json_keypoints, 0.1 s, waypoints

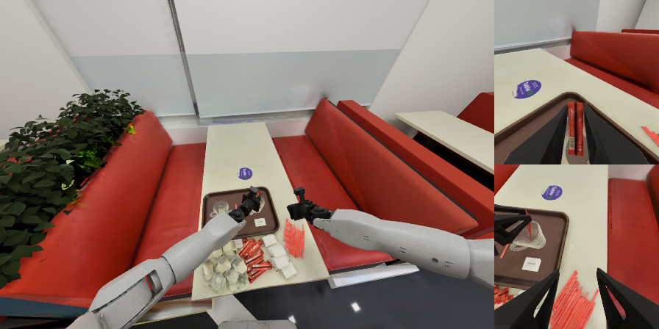R 576 -177 147, 67 19 -71, 27 -96 0, 59. L 672 -10 118, 80 -55 -25, -57 -82 0, 26. Base. Camera 159 61 847, 72 -1 -70, -1 -100 0
{"right": {"points": [494.7, -199.6, 233.1, 565.2, -138.9, 147.6, 586.2, -215.1, 147.3]}, "left": {"points": [576.0, 56.3, 148.0, 658.5, -28.7, 118.2, 684.7, 9.0, 118.4]}, "base": [0.0, 0.0, 0.000]}

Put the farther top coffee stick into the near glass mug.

{"right": {"points": [494.9, -199.4, 233.2, 565.3, -138.4, 147.6, 586.5, -215.7, 147.5]}, "left": {"points": [576.3, 56.3, 149.5, 654.7, -33.7, 119.0, 687.3, 12.0, 119.3]}, "base": [0.0, 0.1, 0.001]}
